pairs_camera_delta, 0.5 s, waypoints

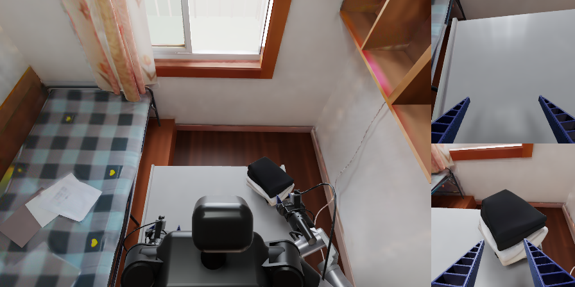R 328 252 1195, -16 -50 85, 99 -8 14, 59. L -234 404 1223, 11 -33 94, 99 11 -8, 103. Camera 1355, 1 -56 -83

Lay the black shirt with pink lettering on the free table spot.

R: position x=+31 y=-30 z=+19 rotation rx=-26.8 ry=-1.3 rz=+23.2 grip=-15
